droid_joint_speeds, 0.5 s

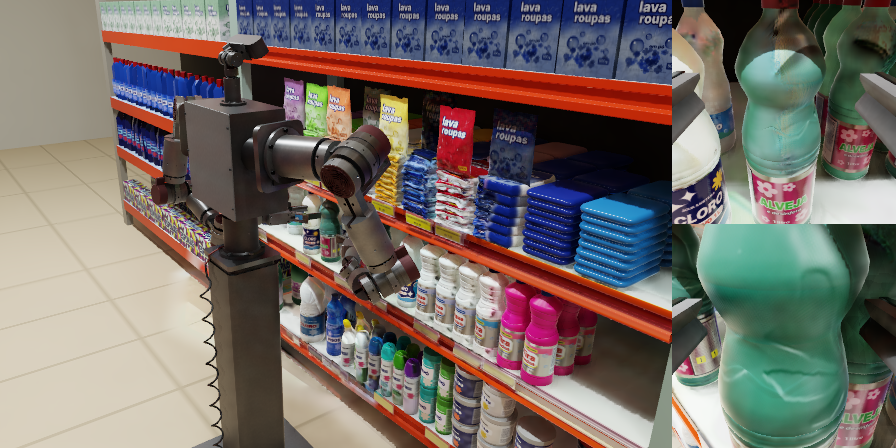R joints 116 -82 -144 -64 73 -19 -41, 407 20 171, 70 71 -8, 71 -70 -1, 82. L joints 97 86 -21 -81 92 82 -110, 359 236 204, 100 -5 -8, -5 -100 1, 81. Camera -766 -1443 892, 55 76 -34, 81 -59 0

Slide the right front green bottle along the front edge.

[0.01, 0.01, -0.02, 0.01, -0.01, -0.02, 0.02, 0.51, 0.00, 0.00, 0.00, 0.00, 0.00, 0.00, 0.00, 0.01]
